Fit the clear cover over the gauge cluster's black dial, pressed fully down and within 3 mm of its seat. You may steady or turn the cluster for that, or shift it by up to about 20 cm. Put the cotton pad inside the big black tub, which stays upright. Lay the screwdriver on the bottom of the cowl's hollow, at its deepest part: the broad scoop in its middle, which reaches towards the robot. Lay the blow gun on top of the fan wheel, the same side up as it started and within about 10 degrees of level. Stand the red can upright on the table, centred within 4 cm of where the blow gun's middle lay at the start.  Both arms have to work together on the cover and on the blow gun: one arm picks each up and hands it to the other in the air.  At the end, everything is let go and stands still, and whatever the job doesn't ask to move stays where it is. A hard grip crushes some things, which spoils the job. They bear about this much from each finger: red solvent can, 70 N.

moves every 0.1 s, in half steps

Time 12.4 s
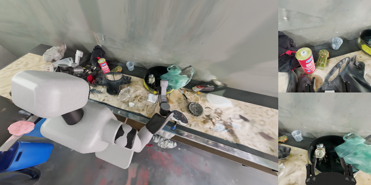C558 R541651366503525597600498497071e497680253 L392654415546557568583498445071e318648310

R519512485487490495460
R538522470475482493460
R558526462469482490460
R556526463467480490461
R556528463467478490473
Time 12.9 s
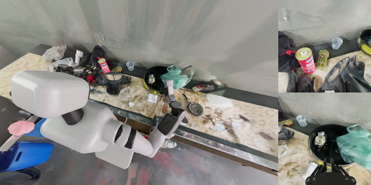C558 R549657359489546588598494516005e517670247 L392654415546557568583498445071e318648310

R556528463467478490490e609406451
R556528461467480490500e600394451
R556534460464480487500
R552532461465478490500
R552528461467478490500
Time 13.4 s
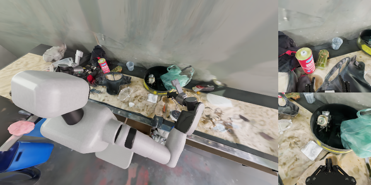C558 R561664349477570567592494538000e539647240 L392654415546557568583498445071e318648310

R554524461469480490500e560382493
R554524461469482490500e553370498
R558532448466484488500
R553530443467486490500
R534512468483494495500
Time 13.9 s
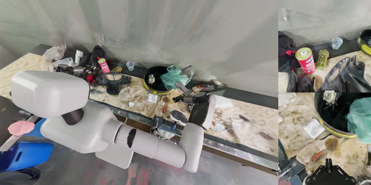C558 R572671338474586543585499553000e550621240 L392654415546557568583498445071e318648310

R533508463485498495500e508442499
R532514449483498495500e506440499
R533518451481500494500
R525526444480500496500
R530522434480502496500
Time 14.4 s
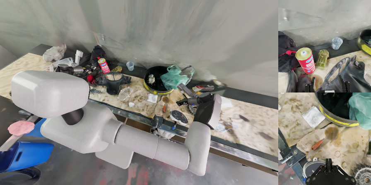C558 R579672330477591534584501554000e550612240 L392654415546557568583498445071e318648310

R530524424480502498500e492392501
R534532403474504497500e487368502
R541530386472506497500e485348505
R547526375468508496500e482332511
R537518399472506499500e487328528
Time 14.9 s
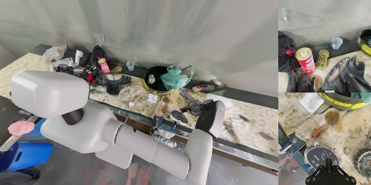C558 R586677314485595527588500548000e548611232 L392654415546557568583498445071e318648310

R522512425477504506500e492318553
R519508432478502508500e494312566
R526506425476506508500e495306572
R519502440478502510500e499302583
R515500450479500512500e503298594
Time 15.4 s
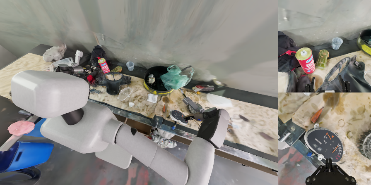C558 R590680300490597522591500541000e544611225 L392654415546557568583498445071e318648310

R513498454479498512500e506294603
R516498448479500512500e505290605
R511496461479498514500e512288614
R510494467479498514500e514286621
R507494471481498517500e516286623
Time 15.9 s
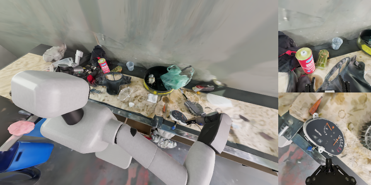C558 R593682293493598519593500538000e543611222 L392654415546557568583498445071e318648310

R507492475481496517500e517284627
R506492477481496517500e519284630
R508490477481496517500e519284632
R509492473481496517500e519282632
R510492469479496516500e519282632
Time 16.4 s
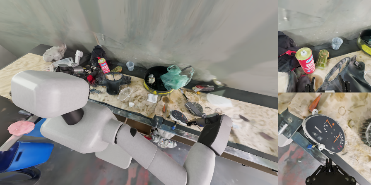C558 R594683290494598518593500536000e542611221 L392654415546557568583498445071e318648310

R508490477481496517500e520282632
R502488490482494519500e523282639
R500486498484494519500e525282641
R500486498484494519500e525282641
R500486498484494519500e525282641
R501486496484494519500e525282641
R503486496484494519500e525282641
R503486496484494519500e525282641
R503486496484494519500e525282641
R503486496484494519500e525282641
R503486496484494519500e525282641
R503486496484494519500e525282641
R503486496484494519500e525282641
R500510498502516500500
R501522496504532501500
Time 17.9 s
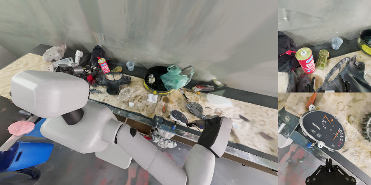C558 R594685288496598518596499528000e541612220 L392654415546557568583498445071e318648310

R501526494504538501500
R501524496504536501500e487536483
R500526498506534501500e486544485
R500524510510534502500
R501530508506522501500
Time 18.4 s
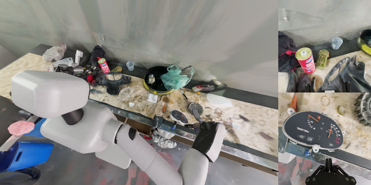C558 R594692286501598522600500497000e538618216 L392654415546557568583498445071e318648310

R501538506502510500500
R501538508
R502536509
R505522519e508514514
R506508523e511512516
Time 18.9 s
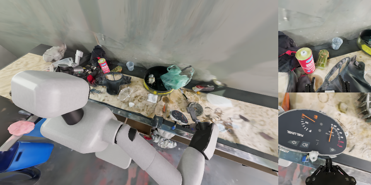C558 R594701288501598521600500494000e539620218 L392654415546557568583498445071e318648310

R513500531502492498500
R521500528500486498500
R526500527498480498500
R529500530497476495500
R529500530497474495500
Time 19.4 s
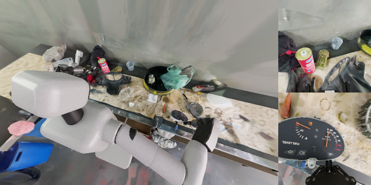C558 R599702295500598521599498511000e544617226 L392654415546557568583498445071e318648310

R527502531497474495500
R524502533497474495500
R520502534496472497500
R514502535494472497500
R512500537495472495500
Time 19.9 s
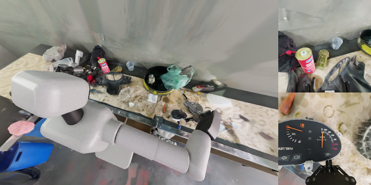C558 R604702303498598518593495536000e550612239 L392654415546557568583498445071e318648310

R505500540497472495500
R501500539497472495500
R497500540497472495500
R493500539497470495500
R489500539496470497500
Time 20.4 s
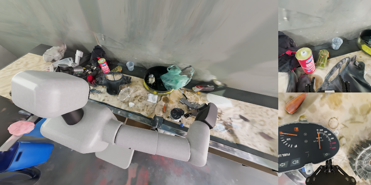C558 R604702313498599515580493559000e552609249 L392654415546557568583498445071e318648310

R487500538494472497500e506478546
R483500536495472495500e503478541
R479498539497468495500
R500500500500500500500
R500500500500500500500
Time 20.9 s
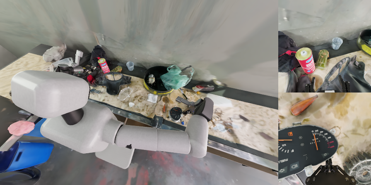C558 R602702317498599511571494570000e553606255 L392654415546557568583498445071e318648310

R506502489
R501498506
R501496504
R501496504
R501498504
R501498504
R503496515498490500540
R504496523496478501540
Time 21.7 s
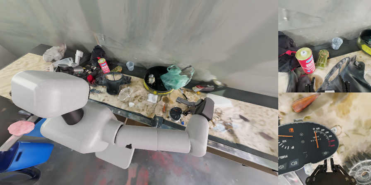C558 R602702318497599511566494575019e553606257 L392654415546557568583498445071e318648310

R504498523496474501540
R503502519493476503523
R493502515496482501510e498490544
R487504516496488499500
R483500517498482500500
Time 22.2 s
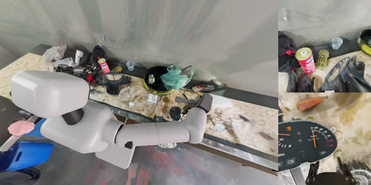C558 R601702322495600506552497585051e553604267 L392654415546557568583498445071e318648310

R481498525500474500500
R482500523500474500500
R482502523500474500500
R482502519500472500500
R480502519500472500500
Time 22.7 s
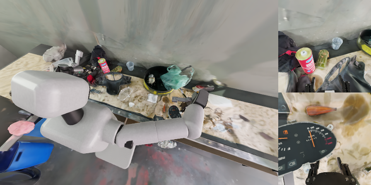C558 R597702328493600505530497595051e552603271 L392654415546557568583498445071e318648310

R478502518500474500500
R476504518498474502500
R472504517498472502500e496492520
R477502514500474500500
R496482511500486500500
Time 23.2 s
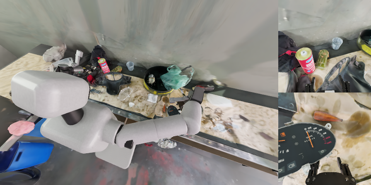C558 R592702332492600503508498600051e551602274 L392654415546557568583498445071e318648310

R514464513502500500500
R518444513504520503500
R510432510505532505500
R494438513509538506500
R477450516509538506500
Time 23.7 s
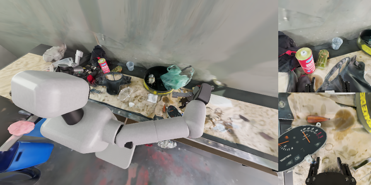C558 R593689334490599508530496595051e552599270 L392654415546557568583498445071e318648310

R462458517509536506500
R458462519509538506500
R456464516509536508500
R454464516509536508500
R454464518509536508500
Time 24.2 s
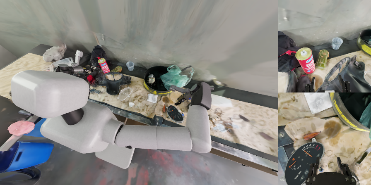C558 R582681337489598517562493578051e552598258 L392654415546557568583498445071e318648310

R456464518509536506500
R475476514508520503500
R490490508e499492494
Re498488502
hold
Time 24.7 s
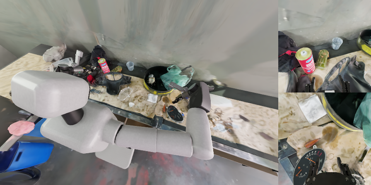C558 R578678339489597522571492570051e552598253 L392654415546557568583498445071e318648310

R500496502
hold
hold
hold
hold
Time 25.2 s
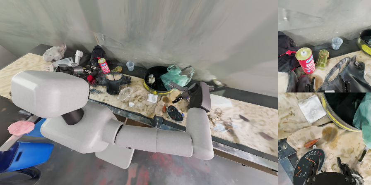C558 R578677339489597522571492570051e552598253 L392654415546557568583498445071e318648310

R496500497498496498500e500496502
R489502494495486493500e498490502
R481504490491474484500e498482502
R473506483488460477500e496474501
R468504474486450475500e492466497
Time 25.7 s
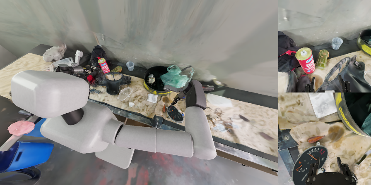C558 R574679336498599513552490585051e551594253 L392654415546557568583498445071e318648310

R468502464483446472500e489462492
R472500454481442470500e486458487
R472500442479440472500e483456481
R473500434478442474500e482458474
R474498430480446478500e479460470
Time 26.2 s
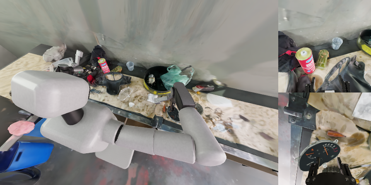C558 R567681321520598498501501600051e548585249 L392654415546557568583498445071e318648310

R476498431481452482500e479464468
R478498433482460487500e479470468
R480500443485468491500e483478470
R484498456489476494500e486484475
R491498474494486497500e491490484
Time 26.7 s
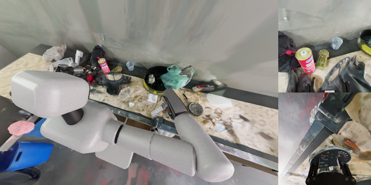C558 R562682307530595493472516595051e544579242 L392654415546557568583498445071e318648310

R498498489498494498500e495494493
hold
hold
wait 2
R500526502500502500500
R497556504500506500500
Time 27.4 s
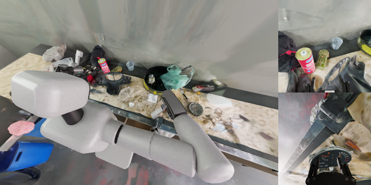C558 R562684306532595493471516594051e544581242 L392654415546557568583498445071e318648310

R493572503500506502500
R494570501500506502500
R496560497
R499554496
R508536499
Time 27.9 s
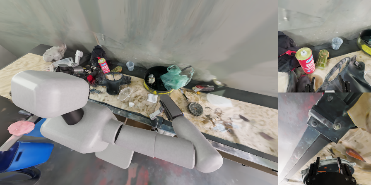C558 R562698307531595493474516595051e549592245 L392654415546557568583498445071e318648310

R516524501e503502515
R524512502e501488518
R529504497
R528502501
R534500504
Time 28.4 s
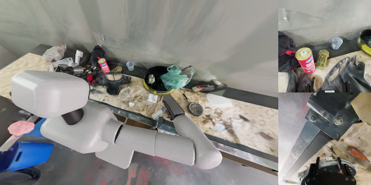C558 R568700308530595493474516595051e550593247 L392654415546557568583498445071e318648310

R532502504
R532502504e500496510
R532502504e502494513
R532500504
R511484498
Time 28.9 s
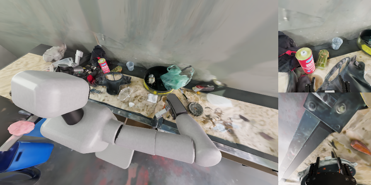C558 R574700310530595492474516595051e550592248 L392654415546557568583498445071e318648310

R491470494
R489442502500502500500
R496424509500506500500
R497430528500518498500
R492446541502530498500
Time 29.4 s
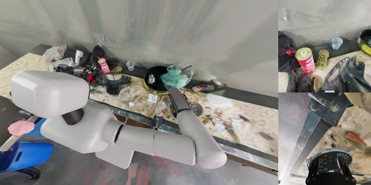C558 R571685312529595489484516597051e548585249 L392654415546557568583498445071e318648310

R488462545502536500500
R488466541498536500500e494468564
R496482524498520500500e494472546
R503496505
R501504496
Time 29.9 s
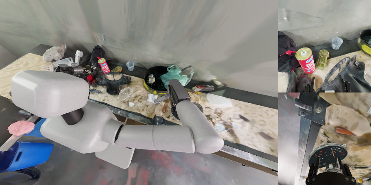C558 R570680319527595484503516599051e548582257 L392654415546557568583498445071e318648310

hold
hold
L504500501e500498502
L516500503500504498500e499494508
L531500508503512496500e497488516
L543502510505516497500e496482522
